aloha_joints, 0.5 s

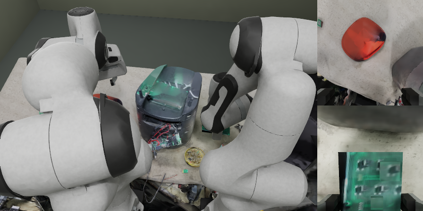R joints -6 13 6 -158 -34 170 -10, 363 -156 53, -1 -8 -100, 100 -3 0, 69. L joints 13 -40 5 -161 3 120 34, 304 288 303, -1 -1 -100, 44 -90 0, 78. Camera -315 5 971, 64 8 -77, 12 -99 0
[0.233, -0.694, 0.085, -2.805, 0.054, 2.101, 0.599, 1.00, -0.106, 0.235, 0.105, -2.764, -0.595, 2.960, -0.176, 0.89]

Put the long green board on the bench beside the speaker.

[0.233, -0.694, 0.085, -2.805, 0.054, 2.101, 0.599, 1.00, 0.025, 0.387, -0.052, -2.695, -0.757, 3.054, -0.014, 0.83]
